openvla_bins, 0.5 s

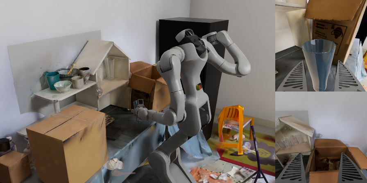R 268 -319 2012, -77 17 61, 56 -27 78, 118. L 12 150 2074, -6 0 100, 100 -2 6, 104. Camera 956, 0 -94 -34

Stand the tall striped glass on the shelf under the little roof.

128 128 128 128 128 128 252 127 128 135 128 128 128 221
